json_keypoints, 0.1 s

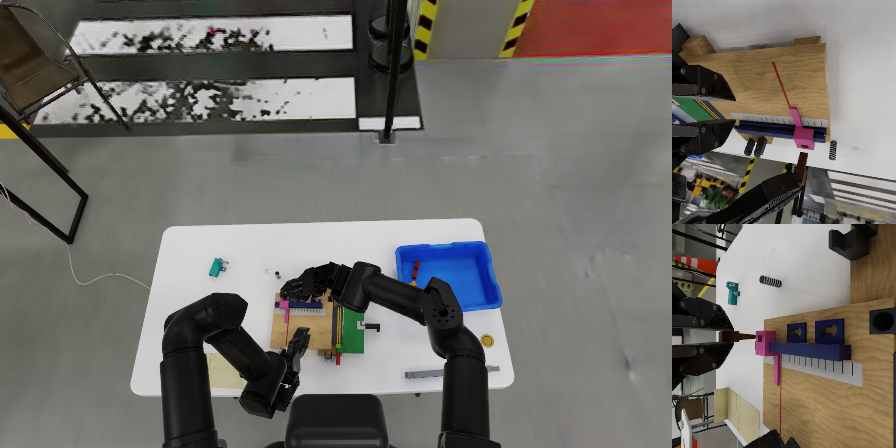R 492 160 123, 2 73 -68, -100 3 0, 13. L 377 98 79, 79 -27 -56, 59 4 81, 21. Camera 55 -30 1339, 49 2 -87, 1 -100 -2
{"right": {"points": [489.9, 72.6, 204.8, 509.1, 160.0, 123.1, 475.7, 160.9, 123.0]}, "left": {"points": [282.4, 129.7, 146.1, 388.9, 98.4, 96.1, 364.5, 96.7, 62.5]}}

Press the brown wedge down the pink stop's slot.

{"right": {"points": [488.9, 72.4, 202.8, 501.3, 159.8, 120.9, 481.3, 160.3, 120.9]}, "left": {"points": [281.8, 129.0, 146.1, 388.4, 97.4, 96.3, 363.5, 95.6, 62.0]}}
